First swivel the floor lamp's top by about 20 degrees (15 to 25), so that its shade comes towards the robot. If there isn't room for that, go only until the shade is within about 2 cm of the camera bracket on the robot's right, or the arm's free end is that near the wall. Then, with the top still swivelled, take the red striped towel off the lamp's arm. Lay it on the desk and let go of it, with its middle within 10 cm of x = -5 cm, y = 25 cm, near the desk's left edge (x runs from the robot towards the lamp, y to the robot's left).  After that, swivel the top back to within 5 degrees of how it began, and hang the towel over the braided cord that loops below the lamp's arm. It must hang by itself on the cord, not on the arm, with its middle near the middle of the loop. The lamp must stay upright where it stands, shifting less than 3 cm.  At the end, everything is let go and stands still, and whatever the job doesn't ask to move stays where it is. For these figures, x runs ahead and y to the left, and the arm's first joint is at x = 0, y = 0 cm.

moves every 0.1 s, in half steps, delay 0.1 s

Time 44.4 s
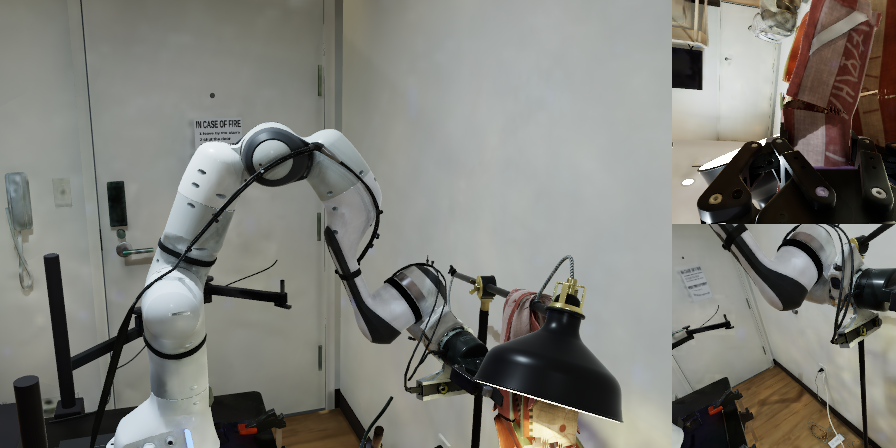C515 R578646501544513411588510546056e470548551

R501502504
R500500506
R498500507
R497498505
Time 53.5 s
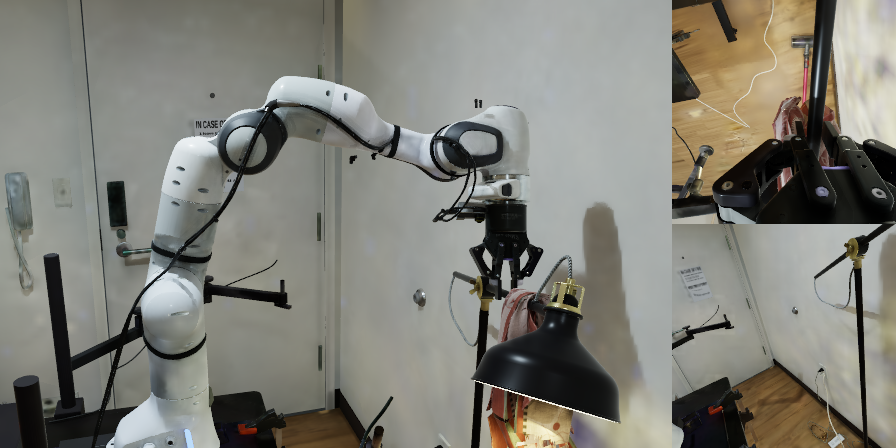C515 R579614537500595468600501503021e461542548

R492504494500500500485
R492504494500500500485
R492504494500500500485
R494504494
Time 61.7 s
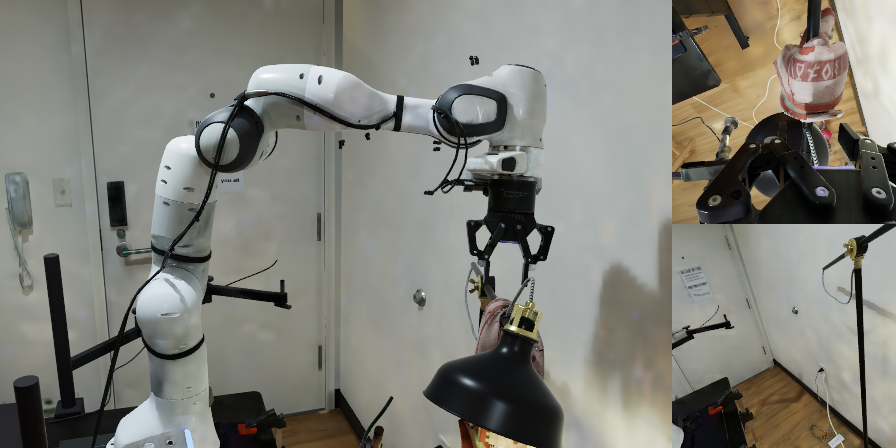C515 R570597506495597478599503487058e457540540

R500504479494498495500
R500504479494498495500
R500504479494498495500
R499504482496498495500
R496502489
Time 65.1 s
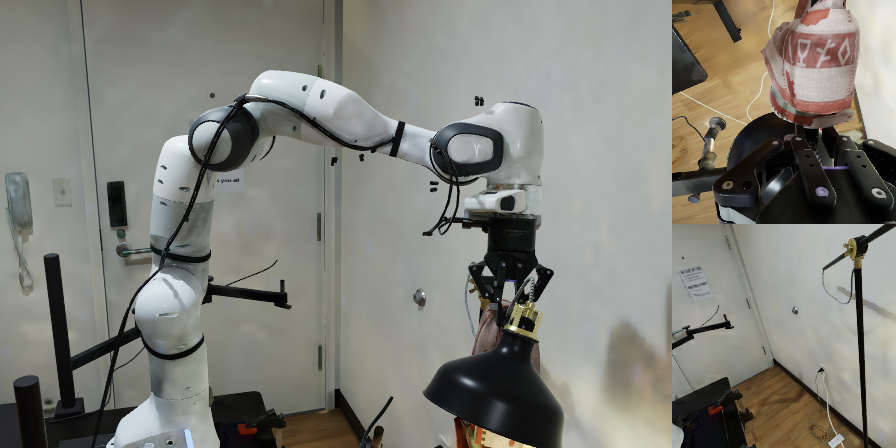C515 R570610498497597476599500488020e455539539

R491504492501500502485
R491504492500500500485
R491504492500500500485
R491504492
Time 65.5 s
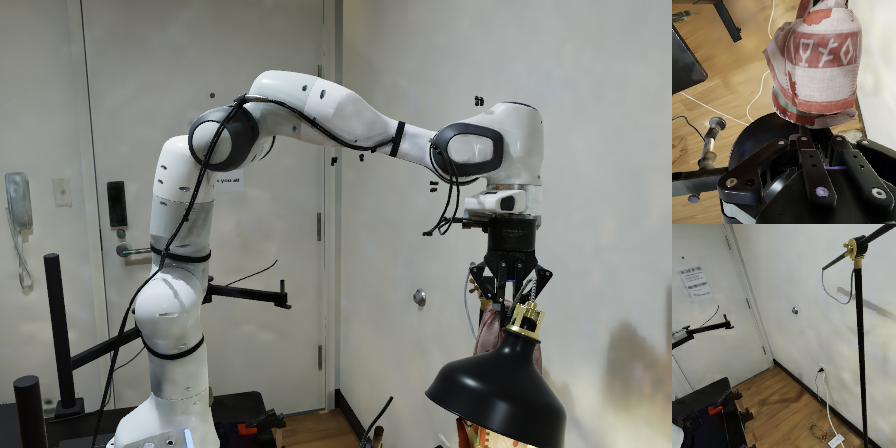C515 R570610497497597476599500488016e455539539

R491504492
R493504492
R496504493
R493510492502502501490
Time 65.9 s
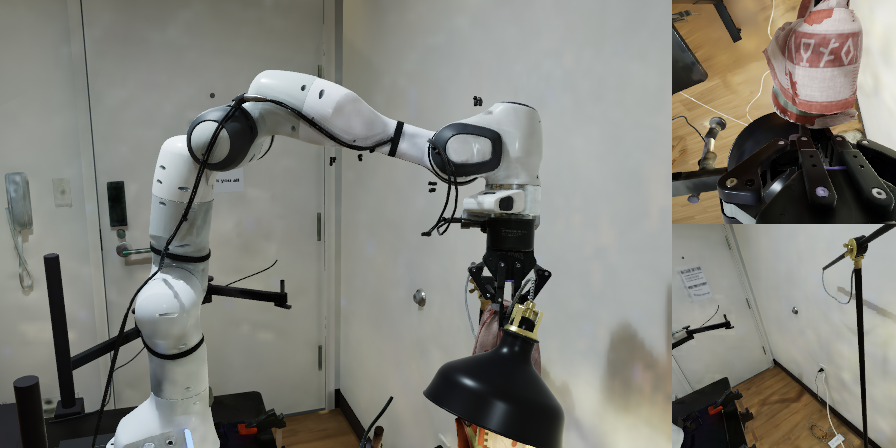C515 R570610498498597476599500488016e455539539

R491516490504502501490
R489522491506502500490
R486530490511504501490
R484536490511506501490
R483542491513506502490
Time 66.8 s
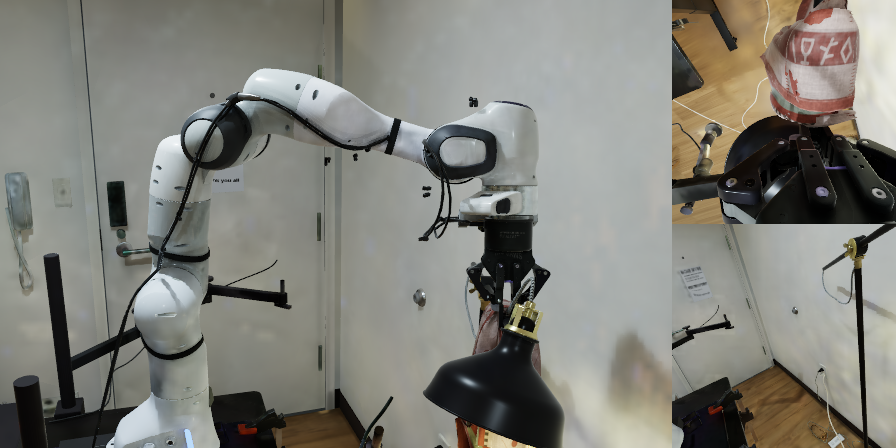C515 R570610498502598481599496489016e453538538

R472574490512510507490
R469580488513510509490
R467588489514510510490
R465594490516510512490
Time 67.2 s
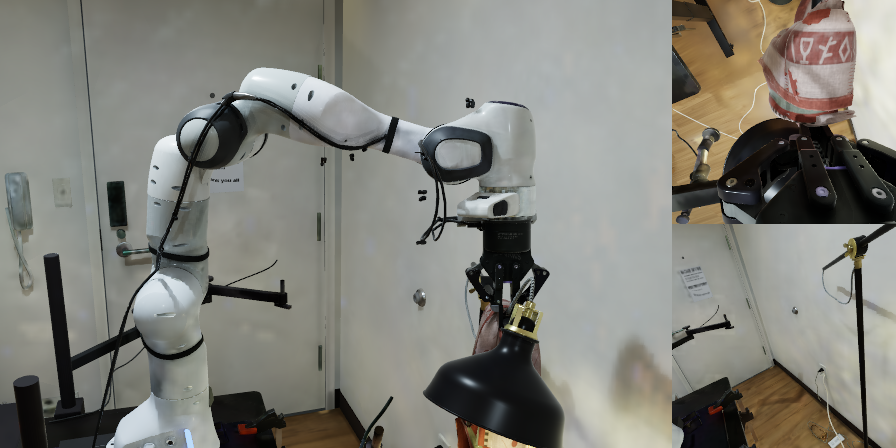C515 R570611498504599484599494488016e451537538

R464600490514512512490
R462606491515512514490
R460614491515512514490
R458620492515512516490
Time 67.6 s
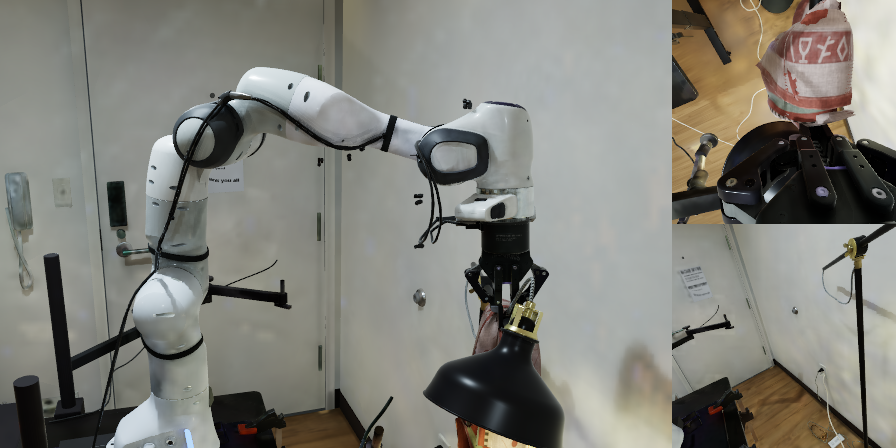C515 R570611498507599488599492487016e450537537

R456626493517512516490
R454632493516512518490
R452638494517512520490
R452638494515512521490
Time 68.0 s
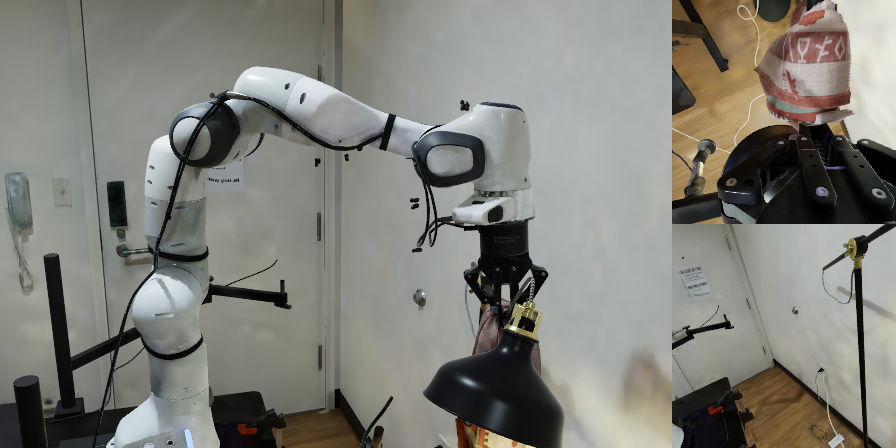C515 R570611498509599492599490486016e449537537

R451636492513510521490
R451636492511510522490
R451636492509510522490
R451636492510510524490
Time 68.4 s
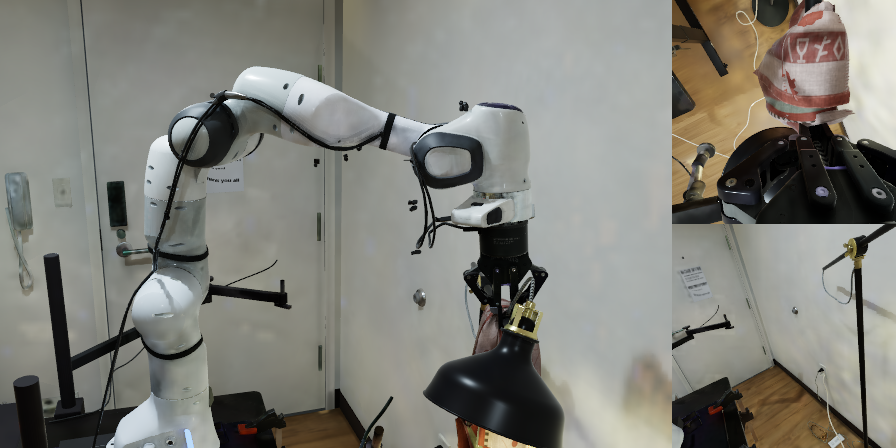C515 R570611498510599494598489486016e449537537

R451636492508510525490
R451636492508510525490
R451636492508510525490
R451636492508510525490
R451636492508510525490
R451636492508510525490
R451636492508510525490
R451636492508510525490
R500500500500500500490
hold
R504492499
R504492499
R498492499
R494492500500504500490
R490492501
R485492500500508500490
R482492501500510500490
R476492503500510500490
R476492503500510500490
R476492503501510502490
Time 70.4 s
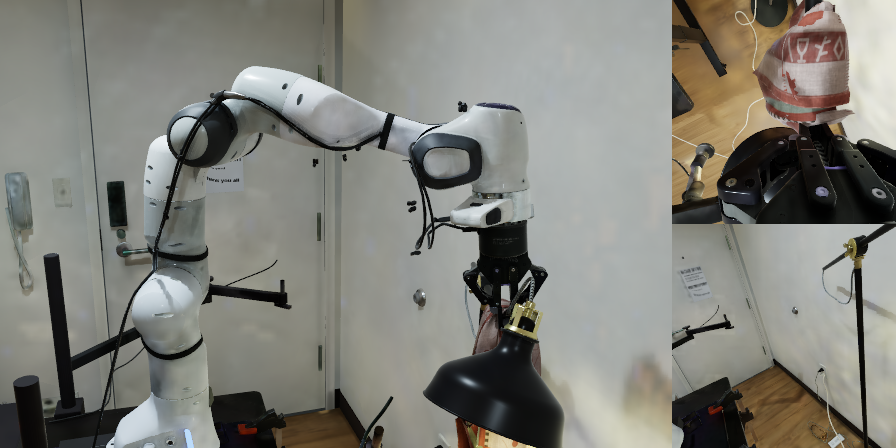C515 R570611498511599494598488486016e448537537

R480492502501510502490
R482492501499510502490
R484494501499510502490
R484494501499510502490
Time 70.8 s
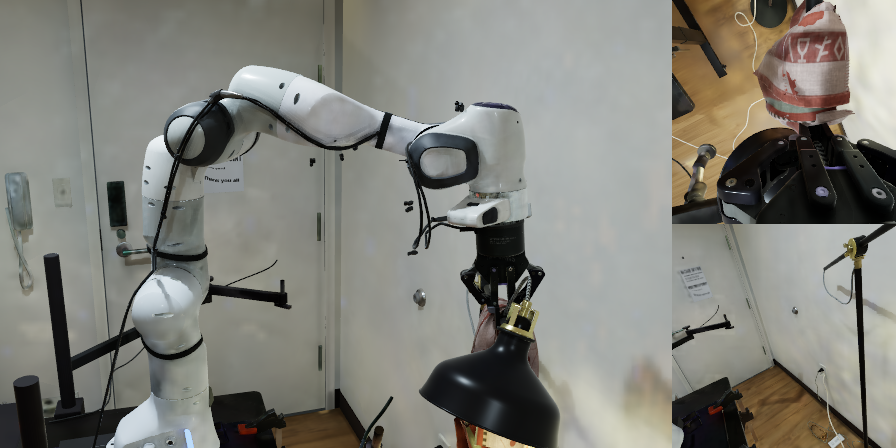C515 R569611498511599494598488485016e447536537

R485494500499508502490
R487494500501508502490
R492494500501506502490
R494494500
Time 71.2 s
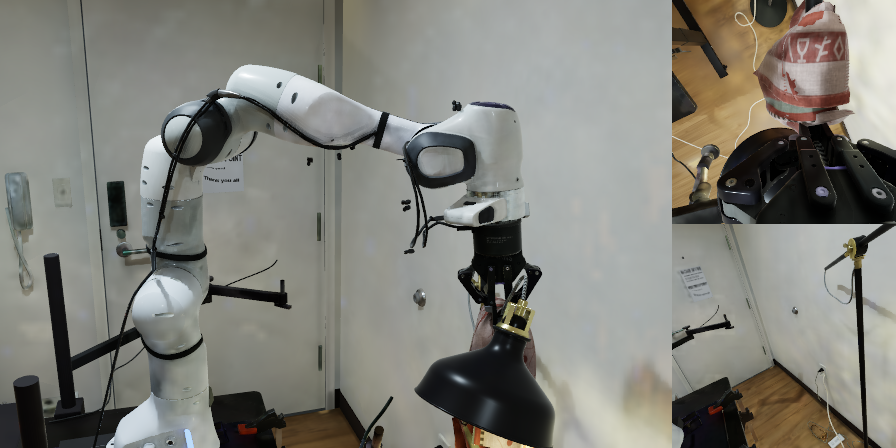C515 R568610498511599494598488483016e446536537

R494496500
R496496499
R498496499
R499496498
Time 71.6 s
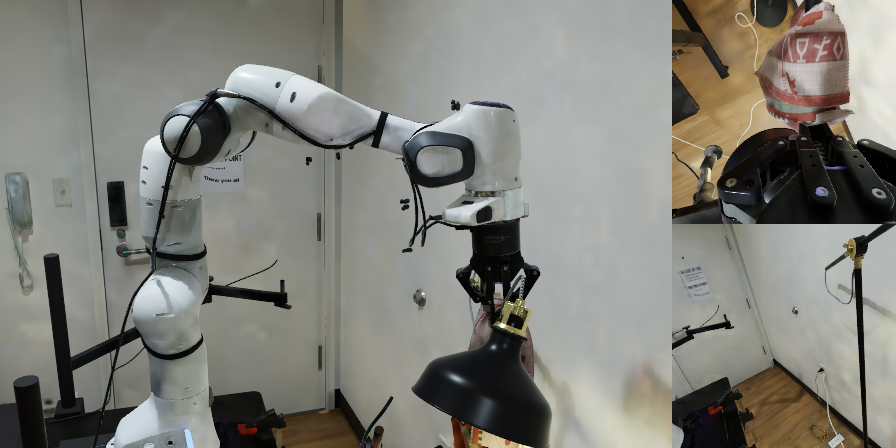C515 R567610498511599494598489482016e446536537

R499496498
R499496498
R499496498
R499496498
R499496498
R499496498
R499496498
R513496496501496502490
R525496494501492502490
R538496493501486502490
R550496493500482500490
R562496491500478500490
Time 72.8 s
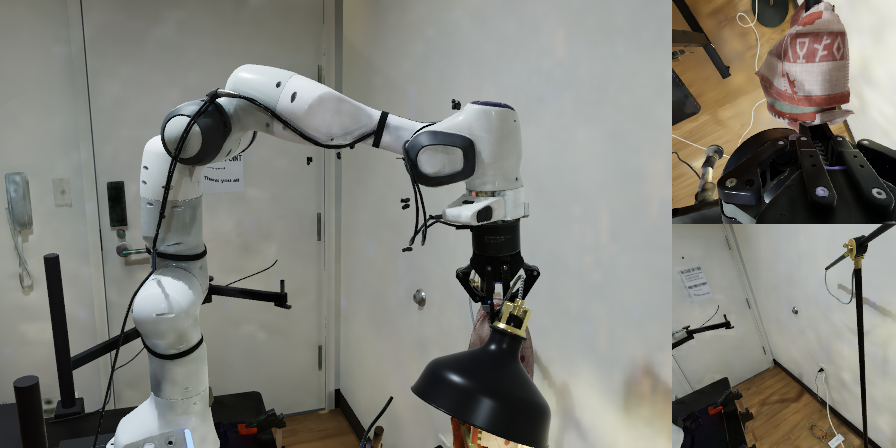C515 R567610498510599494598490482016e447536537

R575496492499476498490
R579498493501474498490
R582498494503474497490
R582502494503474497490
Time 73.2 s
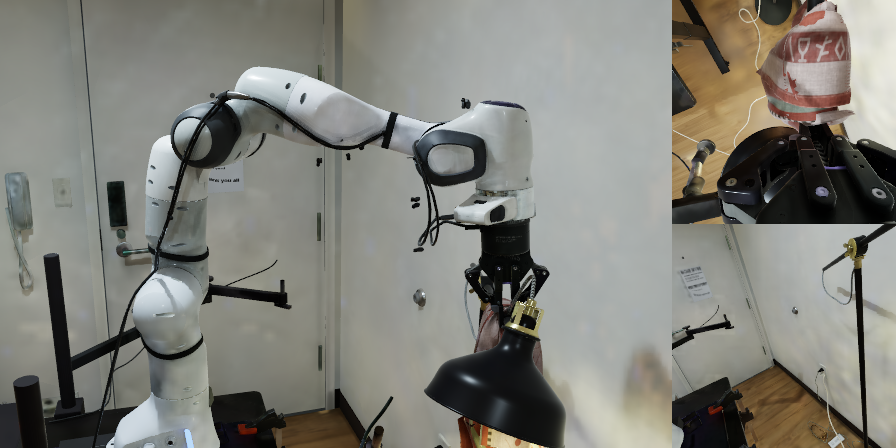C515 R571610498509599494599490489016e451537537

R578502495505476496490
R568504496505480496490
R560508496507482496490
R553514496510486497490
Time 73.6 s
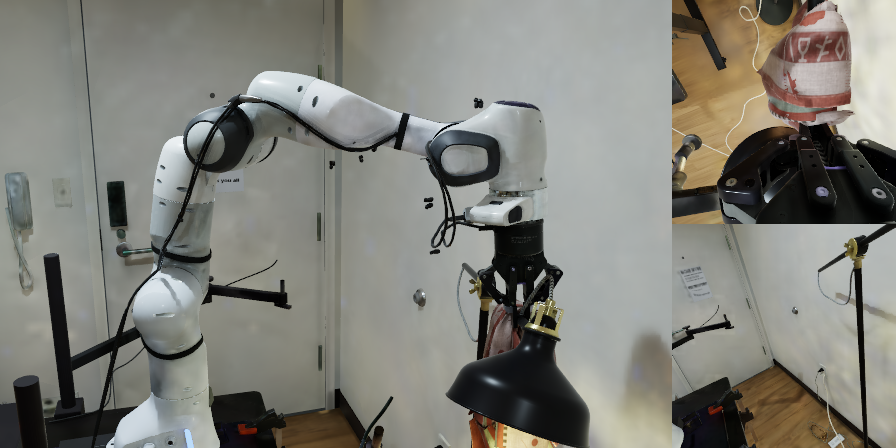C515 R576610497509599494599491495016e455539537

R549518496510486497490
R549524496511488496490
R547528498511488496490
R548532500511488496490
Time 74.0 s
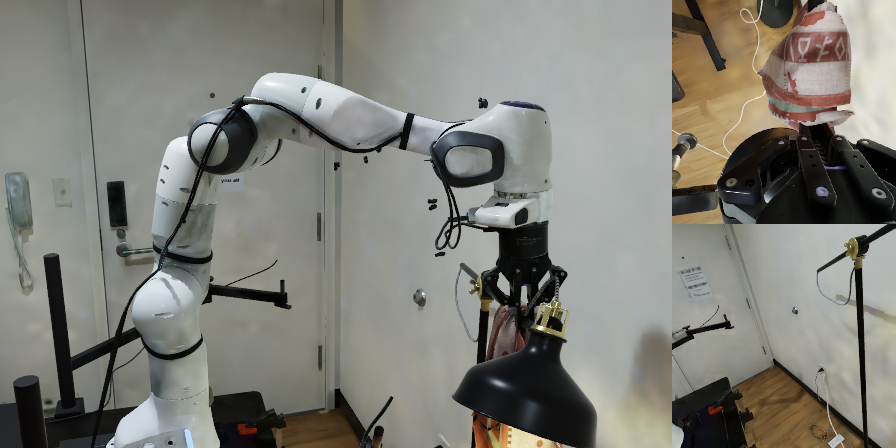C515 R577610497509600497600491497016e457540536

R547530502511490496490
R545526503510490497490
R545524503507490496490
R542520502507490496490
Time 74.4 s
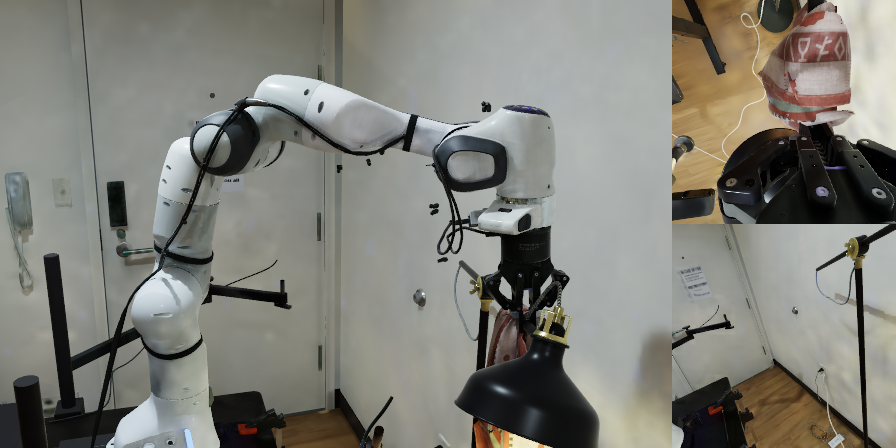C515 R577612496509600499600491498016e458541536

R542520502505490496490
R542520502505490496490
R538520501505492496490
R532516501503496497490
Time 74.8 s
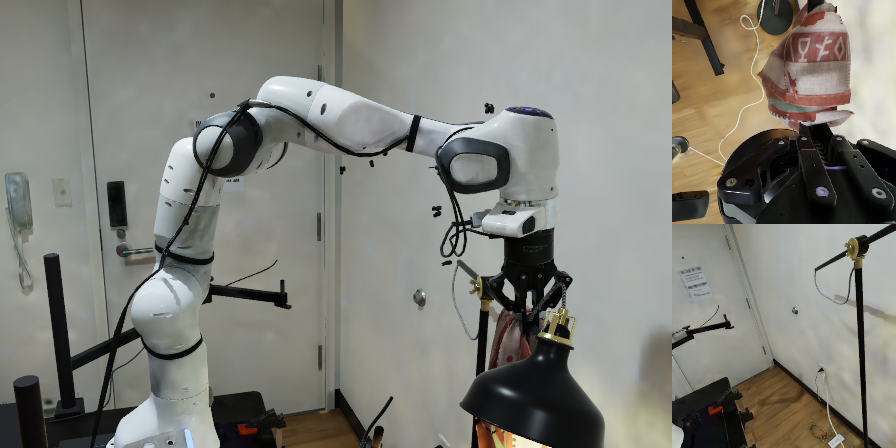C515 R579613497510600501600490500016e460541535

R523512499
R516506499
R513502500
R511502501
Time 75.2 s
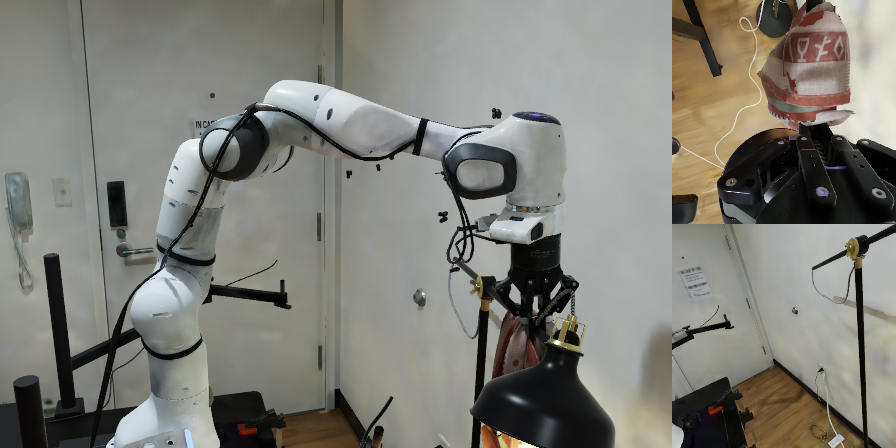C515 R581614497510600502600490501016e462543535

R511502501
R511502501
R511502501
R511502501
R511502501
R511502501
R511502501
R511502501
R511502501
R511508501501500498490
R511512501504500499490
R511518501506500498490
R509522501506500498490
R509522501508502498490
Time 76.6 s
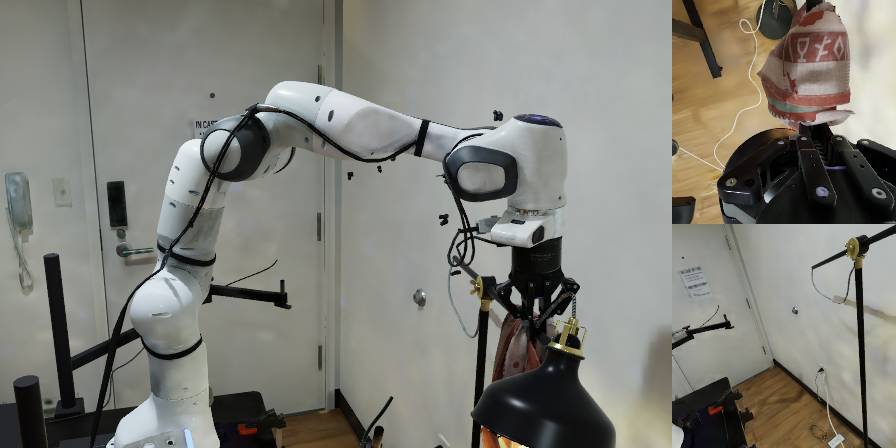C515 R582615496510599504600490502016e463543535

R509522501508502498490
R509518501
R507512504
R507508504
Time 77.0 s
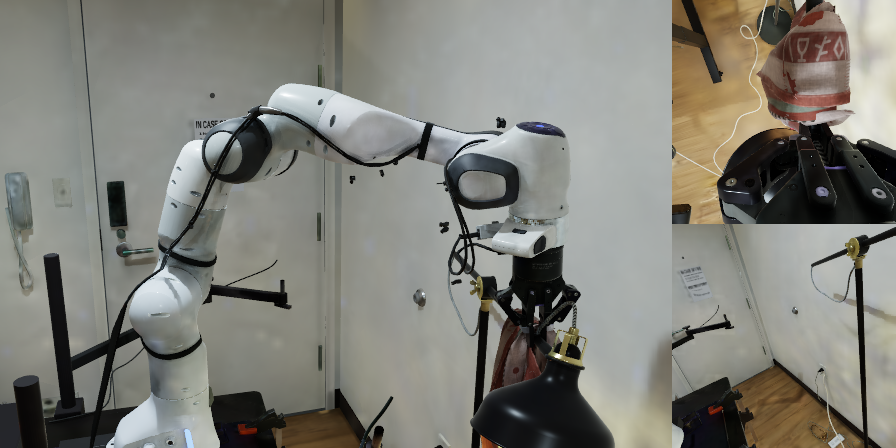C515 R582618496509599507600490501016e464544534

R508504506
R508504506
R508504506
R507504504
R507504502
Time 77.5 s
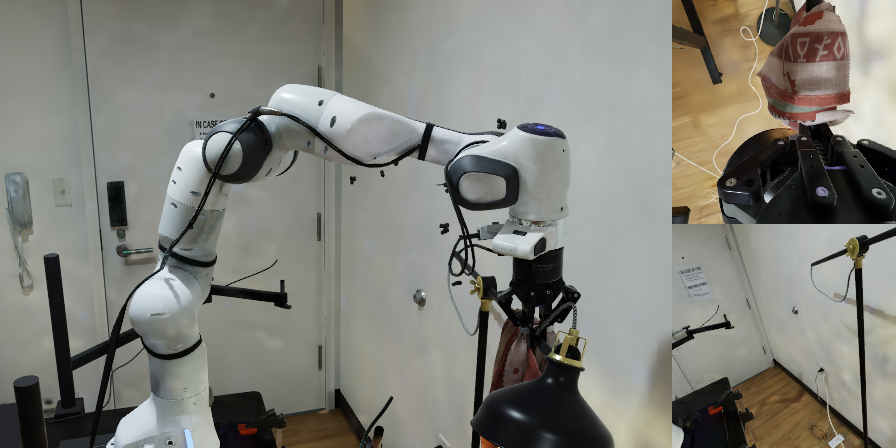C515 R582618496509599508600490501016e464544534

R506502500
R506502498
R506502498
R506502498
R506502498
R506502498
R506502498
R506502498
R506502498
R506502498
R506510498501502498490
R506520498506502498490
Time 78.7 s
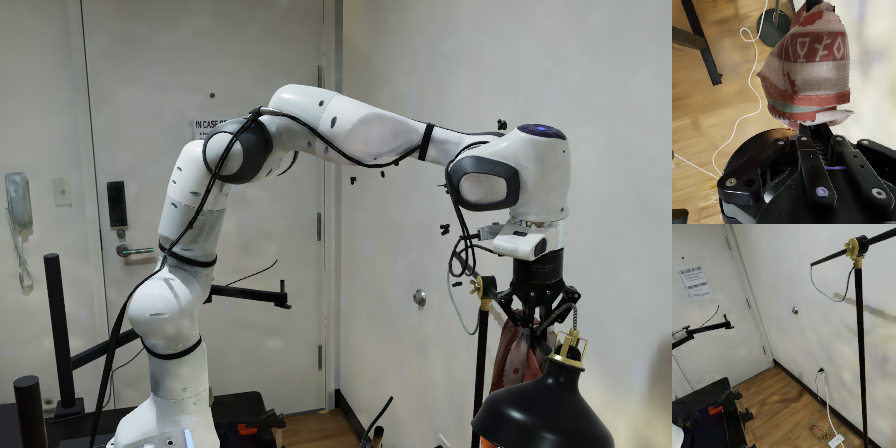C515 R582618497510599508600490501016e464544534

R504528499508502500490
R504534499510500499490
R504534499510500499490
R502534499510500499490
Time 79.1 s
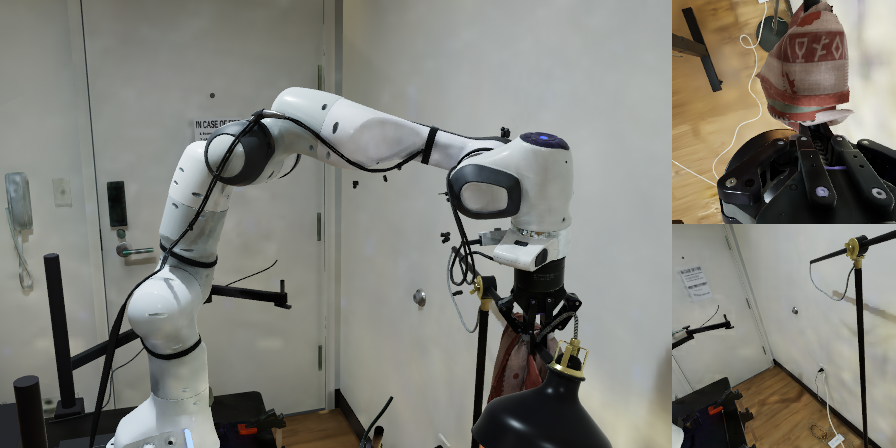C515 R582621497510599512600490500016e465545533

R500534500510500499490
R498534501510500499490
R490532501510502499490
R484530501508504498490
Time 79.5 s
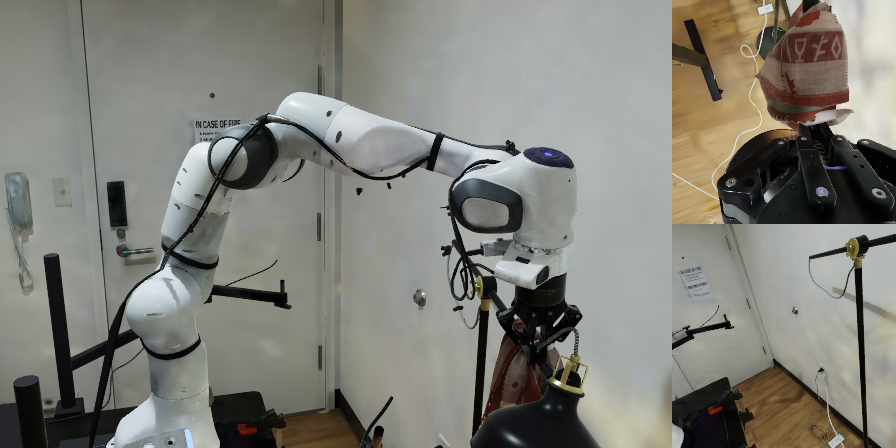C515 R583626497509598518600491499016e467546532

R475522501506508498490
R467514502501510498490
R459508502499512498490
R453502502498514499490
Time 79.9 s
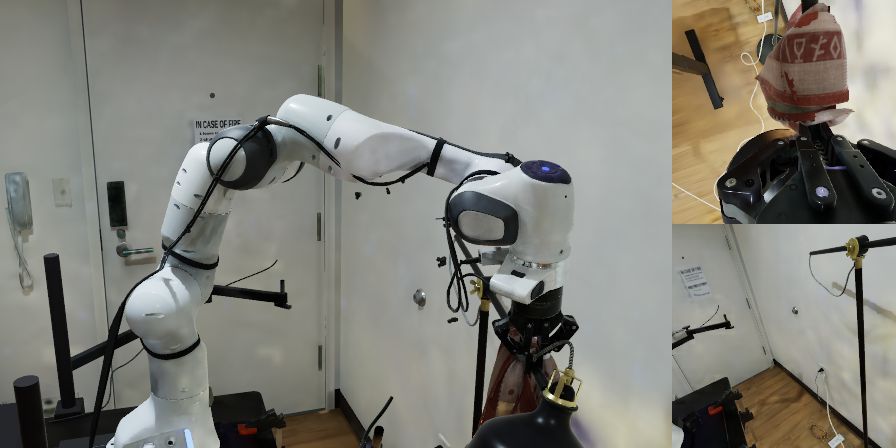C515 R581629497510597522599491495017e466546531

R449500503498516499490
R447500504498516499490
R453498504496514499490
R455498503496512499490
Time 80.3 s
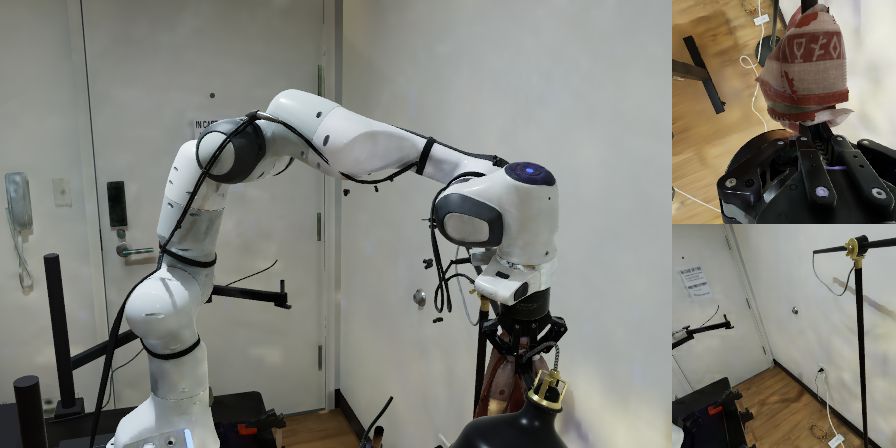C515 R577629497512597522599490489017e462543532

R459498502496512499490
R461498502494510502490
R461498502494510502490
R461498502494512502490
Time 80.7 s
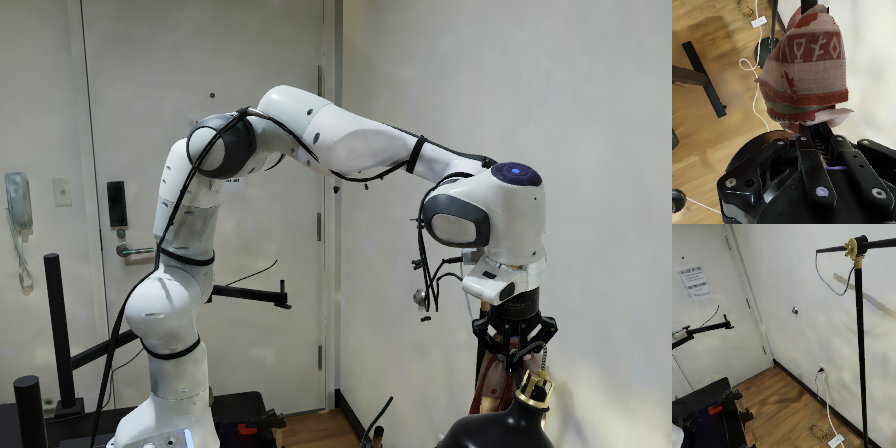C515 R574629497513597522598490485017e458541532

R459498502494512502490
R463498503494510502490
R469498501494508502490
R473498502492506502490
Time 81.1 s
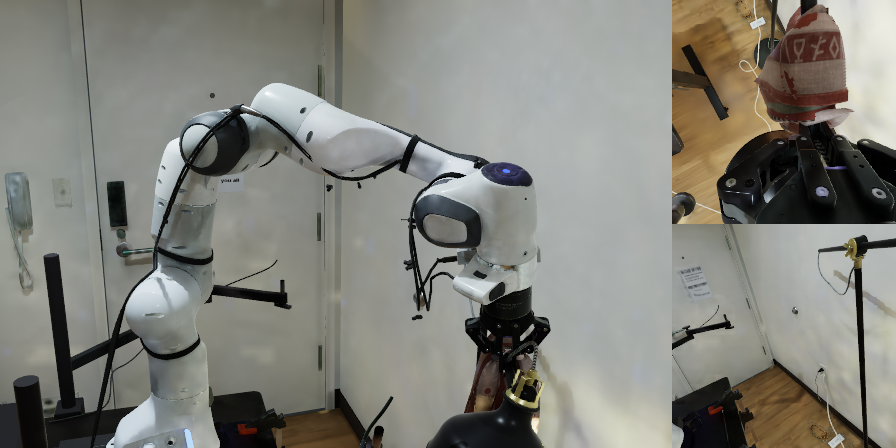C515 R571630497514597522598490482017e456540532

R477498501492504502490
R479498500492504502490
R481498500492504502490
R483498499494502502490
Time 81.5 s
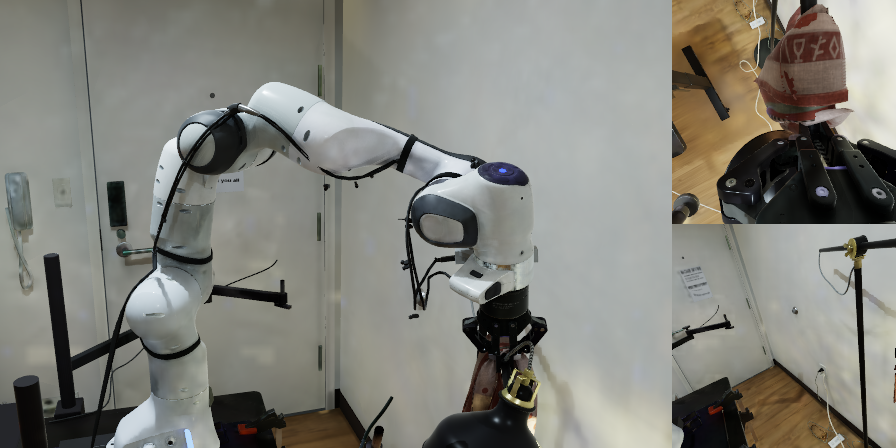C515 R570630498514597521598490480017e455539533

R487498500
R491498499
R494498500
R498498499
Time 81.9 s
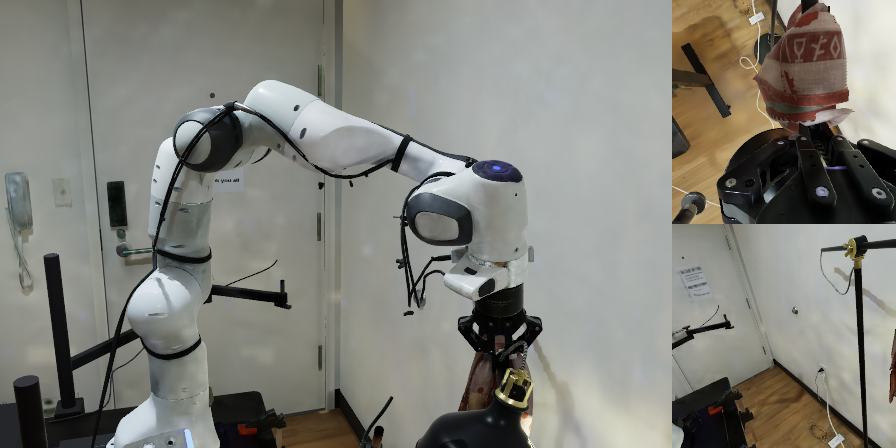C515 R568630498514597519597490479017e453539534

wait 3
R494498500500500500490
R488498502
R482498501500504500490
R478498503
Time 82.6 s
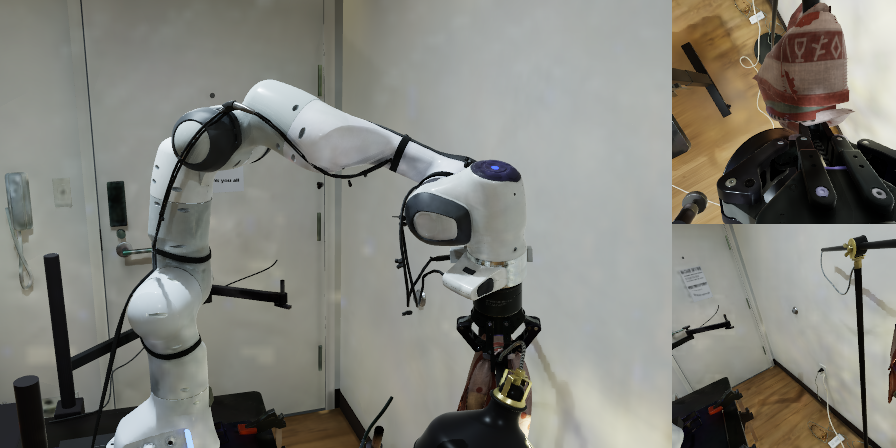C515 R568630498514597519597490479017e452538534

R478498503500508500490
R478498503500508500490
R478498503500510500490
R478498503500510500490
